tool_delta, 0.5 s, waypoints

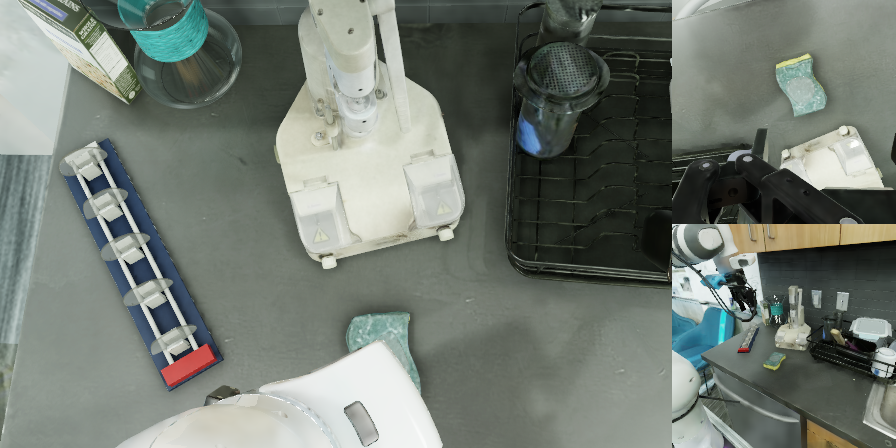R -63 594 35, 7 98 18, -95 1 31, 89. Camera 888, -10 95 31, 99 10 0

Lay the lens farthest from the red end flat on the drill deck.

R439644574460529558500
